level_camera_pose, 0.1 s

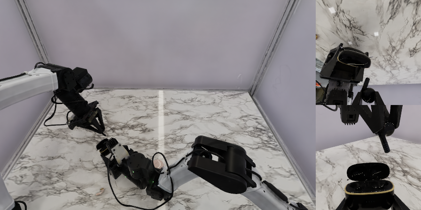R -176 604 419, -77 8 64, 64 -4 77, 53. L -200 517 458, 50 86 -11, 19 2 98, 17. Camera 673, 1 66 75, 100 -2 0
R456651355423508564564496577053 L450629365550586489519502598017

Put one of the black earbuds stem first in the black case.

R456651355423508564564497577041 L451629363552584486520504598015
